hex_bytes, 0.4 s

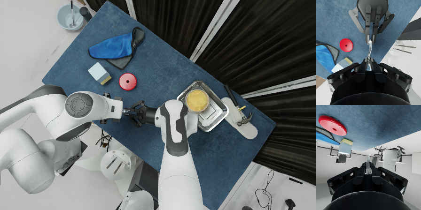R -130 878 12, -93 34 15, -11 12 -99, 10. L -202 828 26, 0 100 0, -11 0 -99, 10. Camera 1035, 2 100 5, 100 -2 0

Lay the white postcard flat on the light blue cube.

7F080F80F7ED7FE804FFF8167F87F37F77FC804A5A
